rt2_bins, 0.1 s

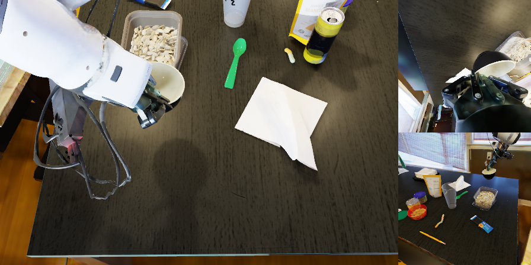R 540 -261 166, 35 29 -89, -50 86 8, 7. Camera 682 -561 696, -11 44 -89, 97 23 0

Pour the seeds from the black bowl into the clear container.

0 135 120 117 131 123 124 255
